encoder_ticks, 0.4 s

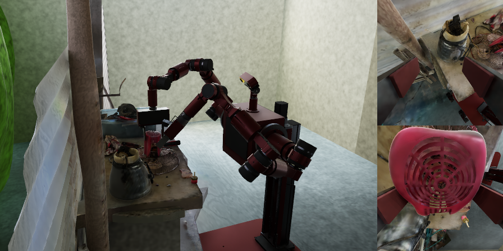R joints 47 112 -60 -50 -6 -83 -48, 529 -140 159, 0 0 -100, -100 8 0, 86. L joints -31 63 -16 -83 -98 86 -26, 605 249 293, 52 -38 -76, -59 -80 0, 65. Torso joints 473. Base. Head -12 35. Camera 1013 1527 848, -35 -87 -34, -93 38 0
2584,3324,1370,1482,1977,1102,1497,86,1701,2765,1861,1106,937,3023,1748,65,473,0,0,2048,1911,2446

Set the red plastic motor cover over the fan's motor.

2583,3324,1369,1477,1977,1108,1498,72,1701,2765,1860,1106,937,3023,1748,64,473,0,0,2048,1912,2445
